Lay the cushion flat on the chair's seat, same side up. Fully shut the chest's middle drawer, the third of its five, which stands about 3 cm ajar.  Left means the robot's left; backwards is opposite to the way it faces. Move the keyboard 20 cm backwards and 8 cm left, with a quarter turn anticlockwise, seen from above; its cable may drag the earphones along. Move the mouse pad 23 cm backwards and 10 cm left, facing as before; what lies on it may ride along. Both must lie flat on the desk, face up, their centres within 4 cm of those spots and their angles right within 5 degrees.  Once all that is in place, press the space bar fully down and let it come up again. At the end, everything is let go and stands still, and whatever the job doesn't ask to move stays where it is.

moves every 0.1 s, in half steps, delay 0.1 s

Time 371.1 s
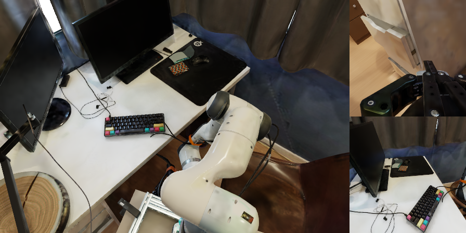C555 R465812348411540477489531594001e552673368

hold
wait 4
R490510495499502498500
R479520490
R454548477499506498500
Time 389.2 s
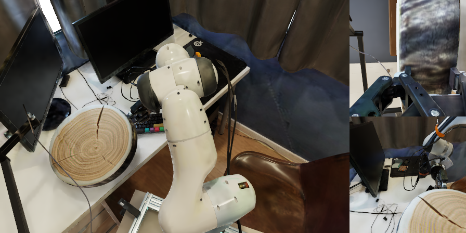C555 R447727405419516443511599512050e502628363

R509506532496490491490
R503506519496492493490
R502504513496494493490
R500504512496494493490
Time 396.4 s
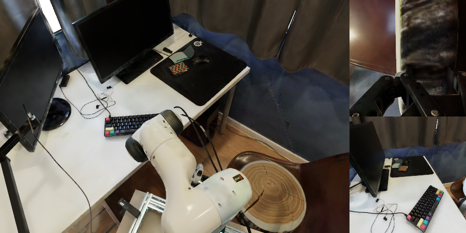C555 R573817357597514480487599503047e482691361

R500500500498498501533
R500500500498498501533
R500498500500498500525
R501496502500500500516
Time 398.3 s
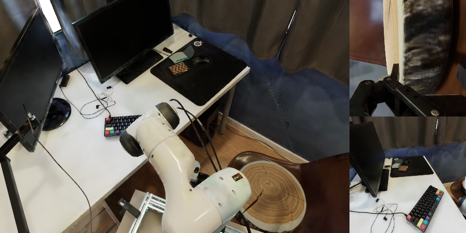C555 R565814363592537491463593502080e480673363

R468340502507502588500
R449328502506506589489
R433326510506508587489
R413332531508508578476
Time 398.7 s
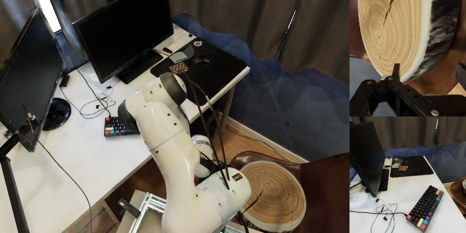C555 R561793368567574494426568503068e488640362

R402338552509506568485
R398340567509504561470
R397340572507504555479
R397340572508504552472
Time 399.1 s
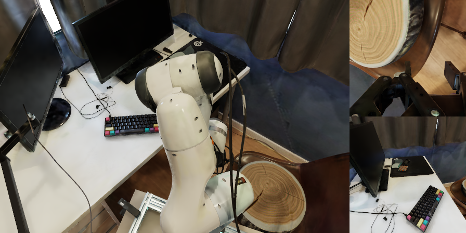C555 R545774377538592496408538507041e507611350

R403340568505502547481
R399350566503500541474
R392364561501498538480
R376388562497496533481
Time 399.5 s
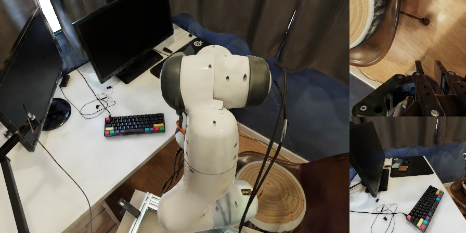C555 R528753391514599500402514510013e520594331

R365408564496494527490
R357434570494492520489
R351454578493490514500
R343476581489490509500
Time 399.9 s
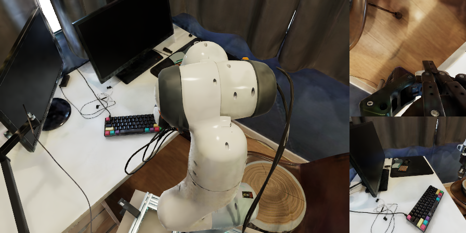C555 R505740402502600501400502504000e517591324

R336494581487488506500
R330510584486490504500
R327518586487494502500
R325522588487494502500
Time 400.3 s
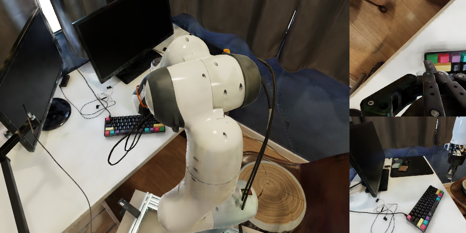C555 R481737412500600499400500495000e511595331

R324522589486494500500
R327522589486494500500
R328522591486494497500
R337522590488494496500
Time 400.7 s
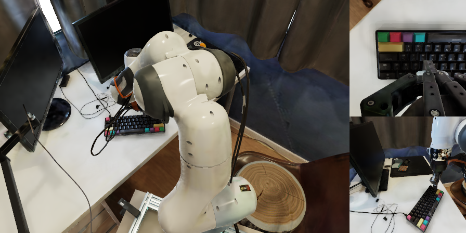C555 R455738423499600495401499489000e502604342

R346522586488496496500
R368524576490496495500
R389522568491498497500
R422522553492500495500
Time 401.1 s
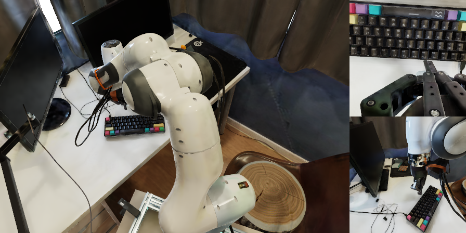C555 R436739432500600492401499484000e495614350

R445518540492502495500
R467514526494504494500
R482510516495504496500
R489508509495504496500
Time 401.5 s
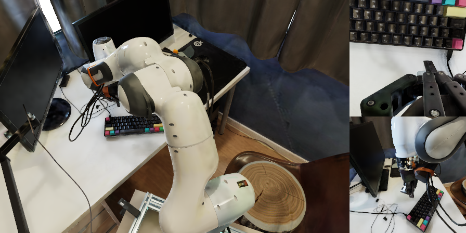C555 R432740436500600491401499484000e492619354

R493508504495504496500
R494508502495504496500
R496508501495504496500
R494508502496504498500
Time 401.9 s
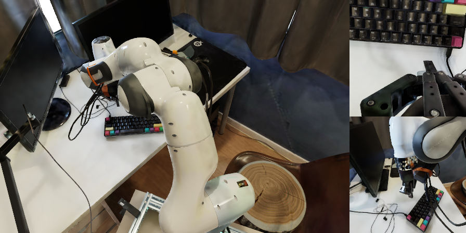C555 R431740436501600490401499484000e491620354

R496506501
R497504502
hold
hold
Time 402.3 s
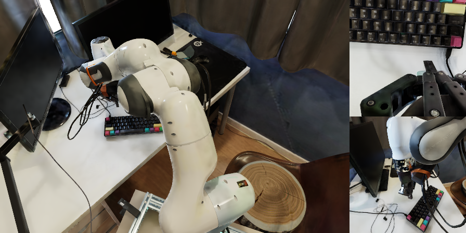C555 R430741436502599489401500485000e491622355

hold
R503498498
R503498498
R503498498
R503498498
R502498496
R502498496
R502498496
R497526502
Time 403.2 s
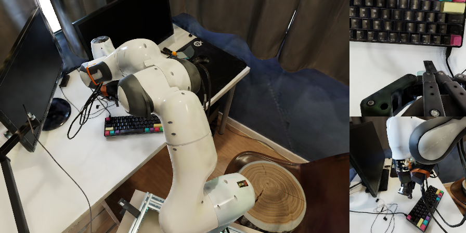C555 R431742436502599489401500486000e490624356

R491552508
R488588508
R485618510
R483610514
R484592515
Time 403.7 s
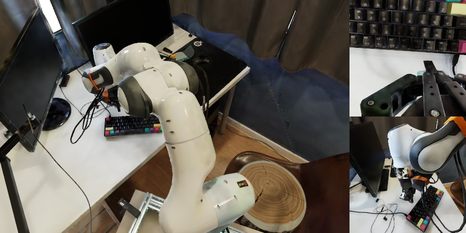C555 R431756434502599487401500485000e489628359

R483556511
R484528505
R485510495
R487506487
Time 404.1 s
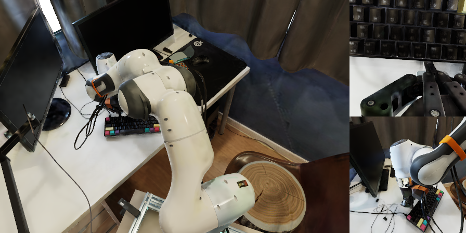C555 R430760434502599487401500485000e489632360

R490506473506492501500
R493506459504486499500
R496502446504480499500
R496498438503476501500
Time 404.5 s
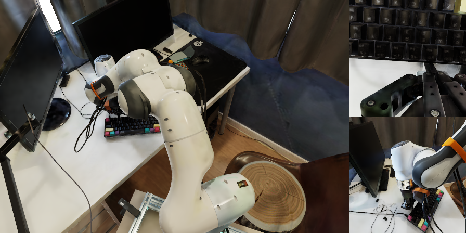C555 R428762430502599489402500480000e488631360

R498496435503474501500
R502494434502472499500
R506494432502472499500
R507494431500470500500
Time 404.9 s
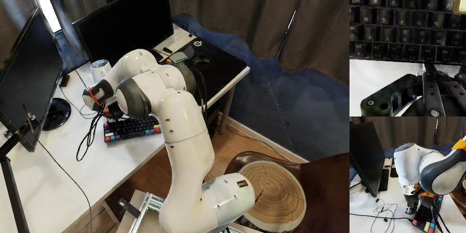C555 R427762423504599489405500469000e488627358

R511494433500470500500
R514494434503472501500
R515494435503472501500
R518494433503472501500
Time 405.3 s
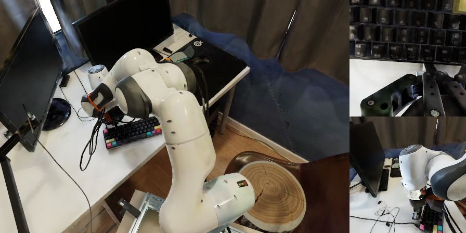C555 R427762417504599490409500459000e489624356

R520492432500472500500
R521492434500472500500
R522492438501472502500
R523492440503472501500
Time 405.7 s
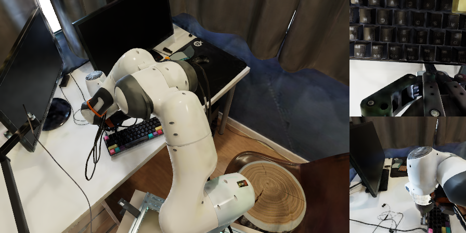C555 R428762408506599490415500448000e489620353

R527492442503472501500
R529492443501472502500
R531492442501472502500
R532492443501472502500
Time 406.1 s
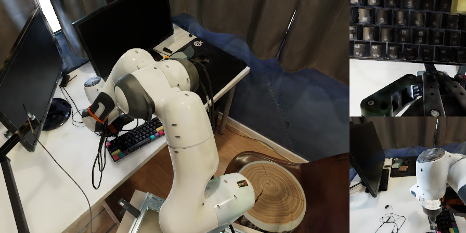C555 R430762400508599491423500436000e490616350

R533492445502472503500
R533492445502474503500
R530492454502478503500
R528492463501482502500
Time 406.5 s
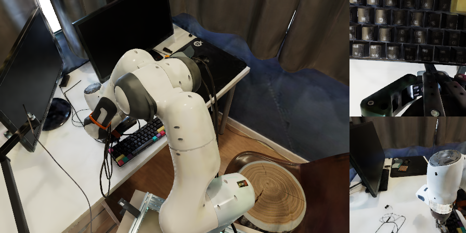C555 R433762394509599492430500429000e491613348

R521482477501488502500
R515472490501492502500
R536432512502484503514
R562394529502476506510
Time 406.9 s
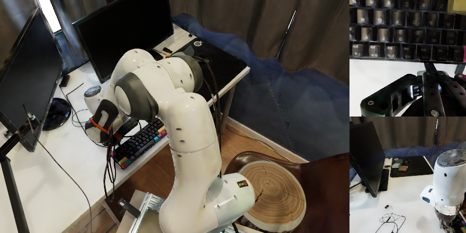C555 R435759393509599493435500424007e495609345

R626408547503454508536
R678434553504434509527
R712468550502422511540
R718492549504416514540
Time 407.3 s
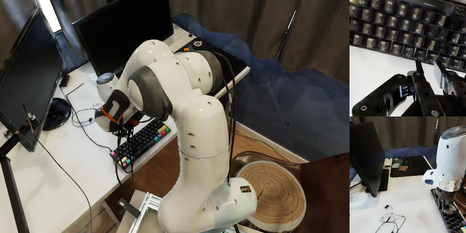C555 R459750402507600495461498408035e507603342

R699504545505420516540
R679508543507424514540
R629516533507446510540e549496499
R588522526507466507533e529504508
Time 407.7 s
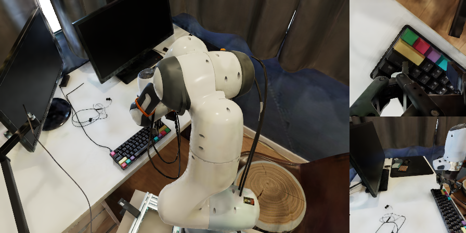C555 R488753409503600497493497400069e518601342

R545520518506480506524
R521520515505488504515
R507514514505492504507
R504510514505496504500
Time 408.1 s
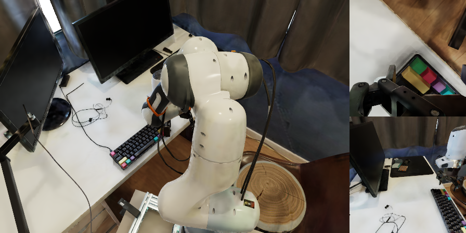C555 R492755409503600497498497400089e520601342

R503506515505496504500
R503504515507496503500
R504504517507498503500
R503504515505498504500
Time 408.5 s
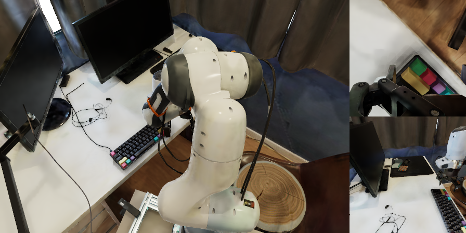C555 R492755410502600498499498400089e520601343

R502506511
R499504506
R497502502
R496500501
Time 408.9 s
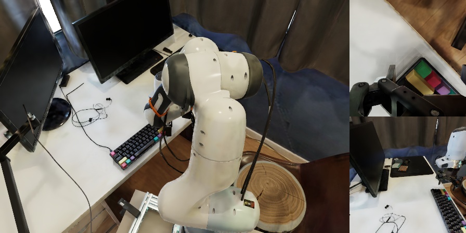C555 R493756411501600499500499400089e521602343

R496498501
hold
hold
hold
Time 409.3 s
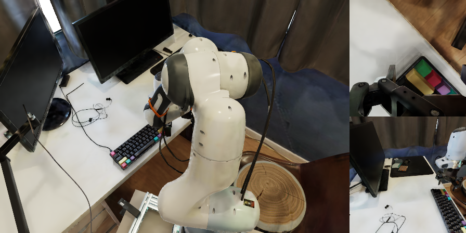C555 R492756411501600499500499400089e520602343

hold
hold
R499510503
R499524506
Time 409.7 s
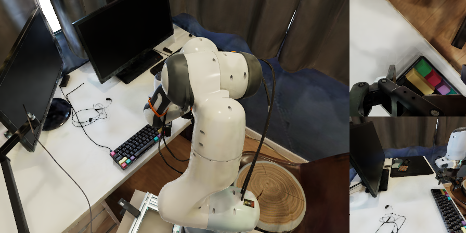C555 R492756411501600499500499400089e520602344

R495548510
R493568514500502500500
R493566514
R494558513
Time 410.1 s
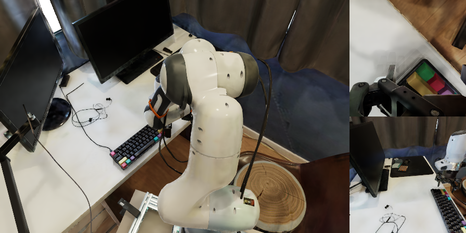C555 R492763411500600499500499400089e519606348

R497542509
R497530509
R498518508
R497510507
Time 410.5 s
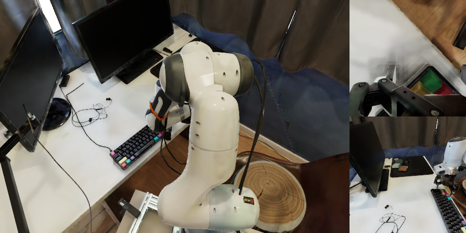C555 R491767412500600498500498400089e519609351

R499506506
R499506506
R501506504
R499506503
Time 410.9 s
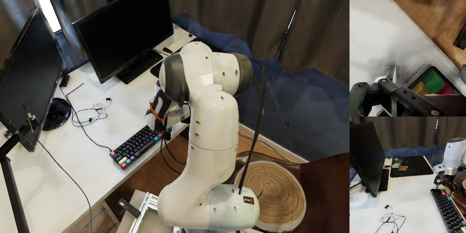C555 R491767412500600499500499400089e519609352

R499506503
R498504501
hold
hold
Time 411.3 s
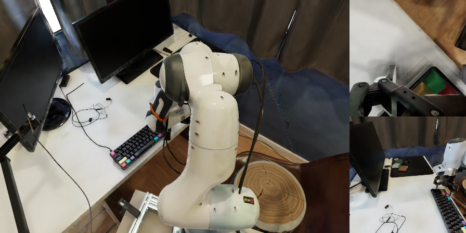C555 R491767413501600499499499400089e519610352

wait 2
R494496499
R488490500
R480488499
R475488498
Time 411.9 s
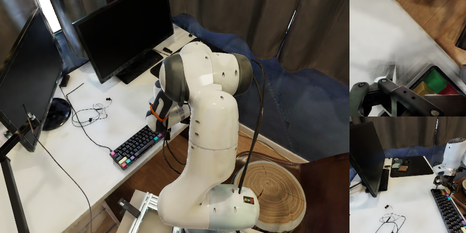C555 R490767413501600500499500400089e518610352

R472488494
R470490491
R470490486500498500500
R466490481
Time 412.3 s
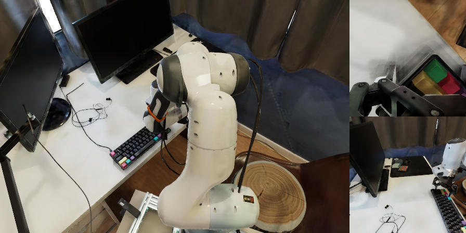C555 R487767413501600500499500400089e517610352

R462490479500496500500
R459490477500494500500
R456492476500492500500
R455492479498492501500
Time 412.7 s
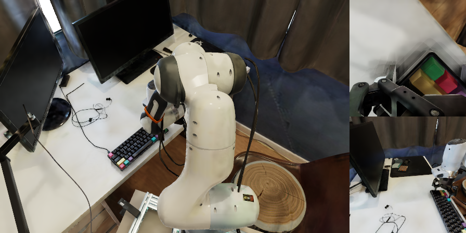C555 R483767411501600500501500400089e515610352

R457492482498490501500
R459494484498490501500
R458494487497488499500
R456496488497488499500
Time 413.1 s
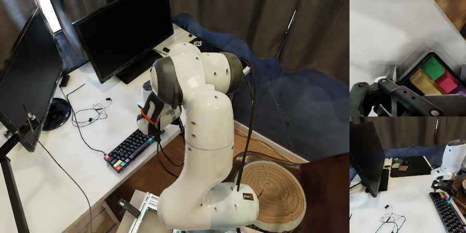C555 R478766411501600501505501400089e513610352

R456496491497488499500
R457498492497486499500
R458498494497486499500
R459498496496486498500
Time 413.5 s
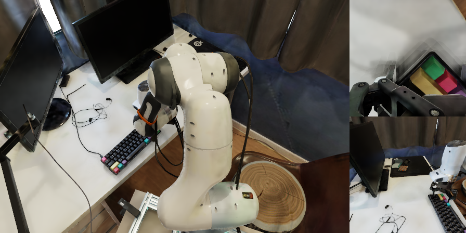C555 R473766411501600502510502401089e511610352

R459498496494486499500
R457498497494484499500
R457498497496484501500
R460498497497484499500
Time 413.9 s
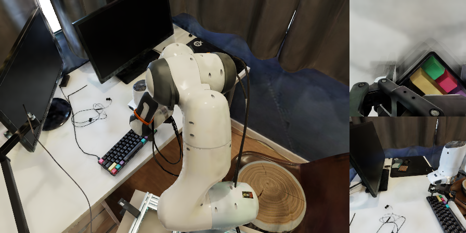C555 R469766411501600502514502401089e510611353

R460498497496482498500
R460498497494482499500
R459498496494482499500
R460498497494482499500
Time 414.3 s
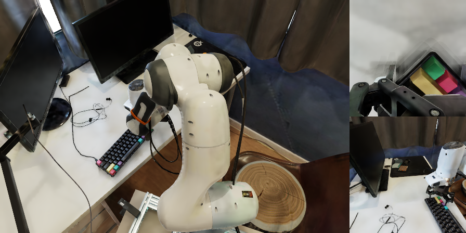C555 R465766412501600502520502402089e509612353

R460498497494482499500
R459498496497482499500
R457498497497482499500
R459498496496482498500
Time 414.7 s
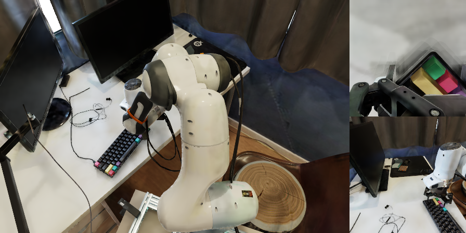C555 R460766413501600502527502404089e507614354

R459498496494482499500
R459498496494482499500
R459498496494482499500
R459498496496482501500
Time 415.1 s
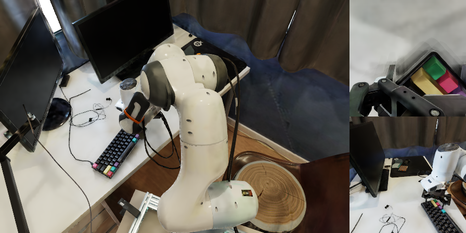C555 R456766414501600502532502405089e506615355

R459498496496482501500
R459498496494482499500
R458498494496482498500
R458498494496482498500
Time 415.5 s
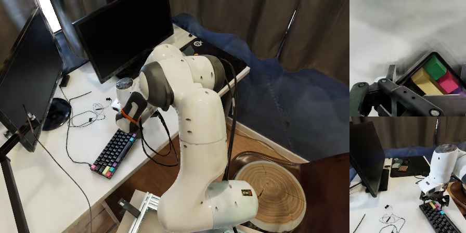C555 R451766415501600502538502408089e504616356

R457498492494482499500
R458498494494482499500
R458496494496484501500
R460496493496484501500
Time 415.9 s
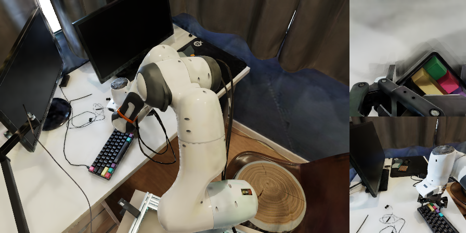C555 R447766415501600502543502410089e503618357

R460498493494482499500
R460500493496482498500
R461504492496482498500
R463508491494484499500
